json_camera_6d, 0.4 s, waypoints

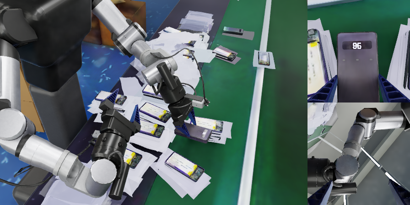R -90 -10 898, 15 -72 67, -66 -58 -48, 88. L 152 106 1088, 49 80 35, -47 58 -66, 65. Camera 905, 0 -75 -66
{"right": {"position": [-0.090, -0.010, 0.898], "rotation": [-0.736, 0.376, 0.564, -0.661, -0.580, -0.476], "gripper": 0.088}, "left": {"position": [0.152, 0.106, 1.088], "rotation": [0.734, -0.160, -0.660, -0.469, 0.584, -0.663], "gripper": 0.065}}

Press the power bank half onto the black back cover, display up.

{"right": {"position": [-0.090, -0.010, 0.898], "rotation": [-0.735, 0.376, 0.564, -0.661, -0.580, -0.476], "gripper": 0.088}, "left": {"position": [0.143, 0.134, 1.097], "rotation": [0.719, -0.157, -0.677, -0.488, 0.580, -0.653], "gripper": 0.050}}
